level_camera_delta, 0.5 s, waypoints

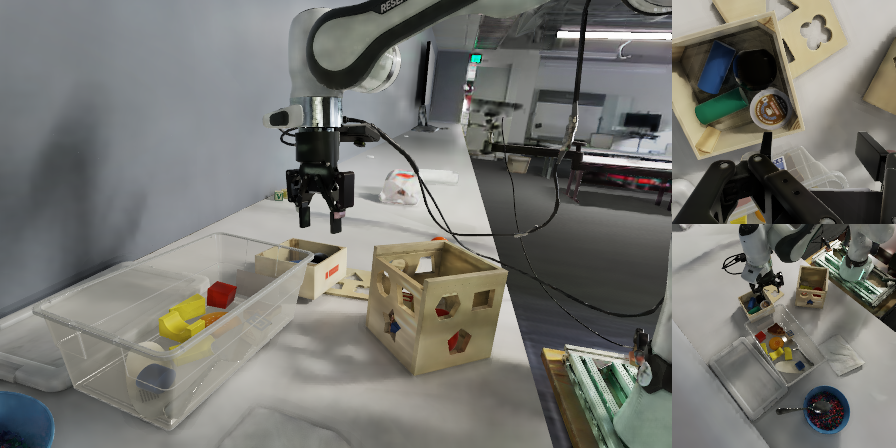R -12 218 699, 10 99 -9, 73 -13 -67, 72. Camera 357, 2 29 96, 100 -8 0

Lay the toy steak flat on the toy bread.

R439490448504463494499
